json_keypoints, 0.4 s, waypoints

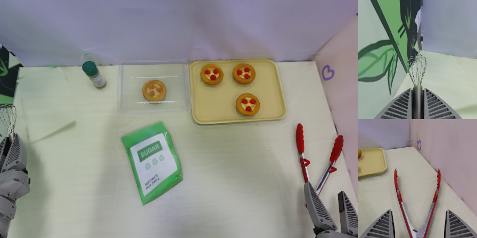R 324 -354 56, 79 -28 -54, -34 -94 0, 80. L 495 431 73, 83 24 -51, 29 -96 0, 16. Camera 361 58 625, 30 -7 -95, -6 -100 6
{"right": {"points": [229.0, -320.1, 120.6, 340.9, -307.2, 55.9, 307.5, -401.2, 56.1]}, "left": {"points": [396.3, 401.4, 134.3, 500.4, 413.5, 73.2, 490.2, 447.8, 73.1]}}

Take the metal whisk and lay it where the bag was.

{"right": {"points": [240.4, -322.7, 98.8, 353.3, -308.9, 35.8, 319.8, -403.3, 34.7]}, "left": {"points": [404.6, 406.2, 105.2, 506.3, 426.3, 44.0, 500.5, 445.4, 44.0]}}
